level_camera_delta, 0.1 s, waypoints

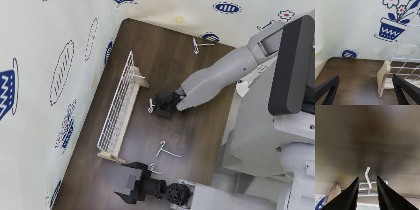R -9 1415 369, -40 90 17, -23 8 -97, 30. L -127 1153 41, -90 38 23, 24 -2 97, 89. Camera 1431, 0 97 25, 100 0 0

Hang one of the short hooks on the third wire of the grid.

R500508500499499500501 L500498502500500500499
